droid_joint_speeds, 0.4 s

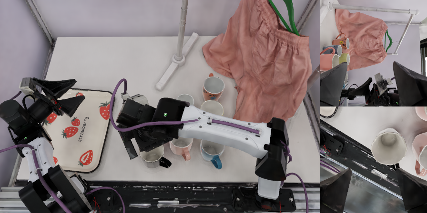R joints 72 106 105 -66 9 43, 120 87 194, 25 32 -91, 50 -85 -16, 83. L joints 38 60 28 31 73 -89, 278 303 269, 82 -57 -1, 1 0 100, 83. Camera -170 17 948, 50 3 -87, 1 -100 -3

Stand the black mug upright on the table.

[0.00, 0.00, -0.01, 0.00, 0.00, 0.00, 0.00, 0.00, 0.00, 0.00, 0.00, 0.00, 0.00, 0.00]
